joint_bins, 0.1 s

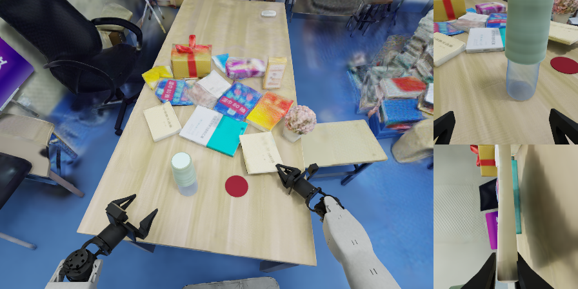R joints 15 -16 1 89 -95 -31 13, 523 -214 63, 83 54 -12, -10 -6 -99, 16. L joints -36 26 8 -112 17 1 33, 398 266 137, 77 -58 -27, -60 -80 -1, 89. Torso joints -245. Base. Head -5 56. Camera 164 55 799, 55 -5 -83, -9 -100 0

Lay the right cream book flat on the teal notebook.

120 131 132 123 131 130 124 0 128 128 128 128 128 128 128 255 128 128 128 128 128 128
